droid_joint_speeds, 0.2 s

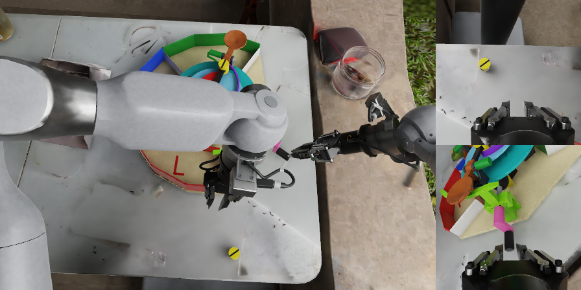R joints -131 -24 72 91 85 -24 -50, 443 -202 48, 5 74 -67, 71 -49 -50, 21. L joints 125 84 -93 -98 -35 -16 80, 293 -13 94, -28 23 -93, 6 97 22, 22. Camera 122 -27 896, 37 1 -93, 4 -100 0

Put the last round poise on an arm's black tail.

[0.00, 0.00, 0.00, 0.00, 0.00, 0.00, 0.00, 0.77, 0.59, 0.07, -0.51, -0.43, 0.95, -0.69, 0.02, 0.76]
